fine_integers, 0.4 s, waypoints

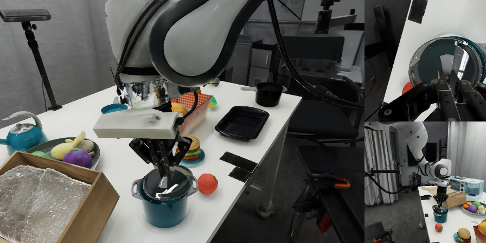R 571 21 120, -13 2 -99, 98 -15 -13, 12. Camera 482 397 459, 12 -87 -48, -99 -13 -2
57101,2095,12004,-23052,-19810,1243,1152

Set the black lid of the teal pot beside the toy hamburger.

59713,-1983,15882,-23280,-19978,985,2
